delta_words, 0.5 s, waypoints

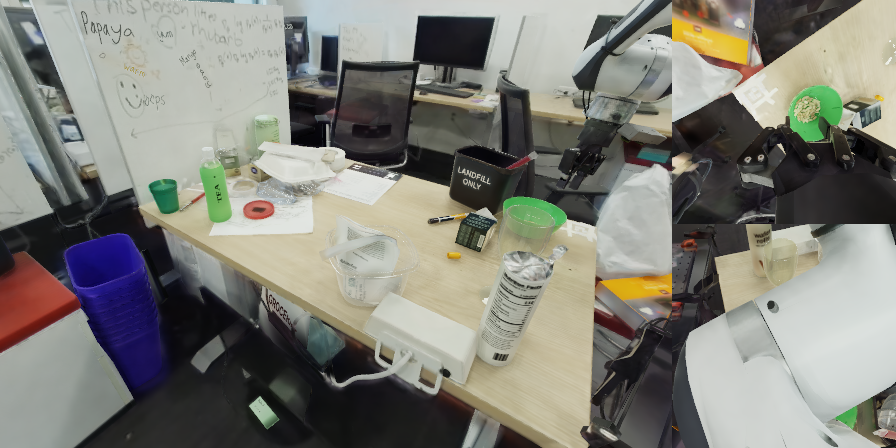R 621 364 785, -19 98 -9, -91 -21 -37, 54. Camera 505, 1 53 85, 100 -2 0

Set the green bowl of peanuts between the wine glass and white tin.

R right 7 down 30 away 24 ccw 1 tipleft 2 open 1
